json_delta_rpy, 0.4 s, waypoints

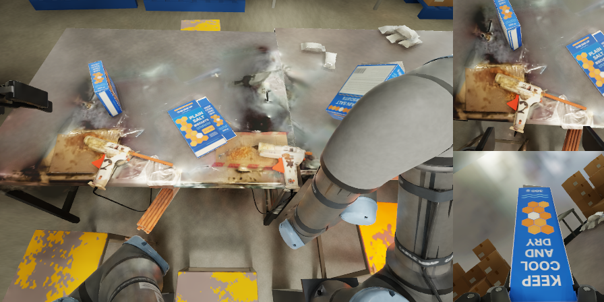R 499 -419 239, 94 -32 8, -21 -77 -60, 51. L 375 376 409, 46 1 -89, 2 -100 0, 87. Camera 72 3 740, 52 -3 -86, -3 -100 1

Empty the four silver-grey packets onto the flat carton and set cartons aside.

{"right": {"position": {"x": 28.8, "y": 179.1, "z": 13.8}, "rotation": {"roll": 5.8, "pitch": -0.2, "yaw": 23.5}, "grip": 0.57}, "left": {"grip": 1.00}}
